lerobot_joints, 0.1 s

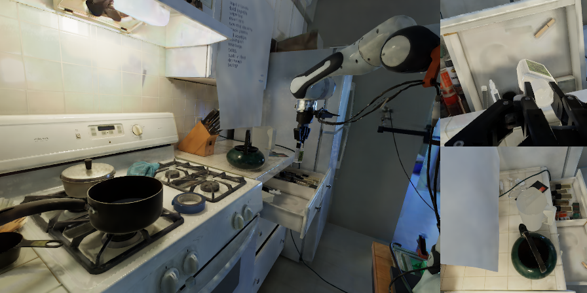R joints -13 18 -32 -98 11 114 -34, 485 -411 353, 0 0 -100, 22 98 0, 23. Camera 259 671 544, 53 -82 -22, -83 -55 8
{"j1.pos": -12.5, "j2.pos": 18.0, "j3.pos": -31.6, "j4.pos": -98.5, "j5.pos": 10.7, "j6.pos": 113.7, "j7.pos": -33.9, "grip.pos": 26}

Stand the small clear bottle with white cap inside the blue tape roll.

{"j1.pos": -11.3, "j2.pos": 19.1, "j3.pos": -30.5, "j4.pos": -97.3, "j5.pos": 10.2, "j6.pos": 113.5, "j7.pos": -33.5, "grip.pos": 0}
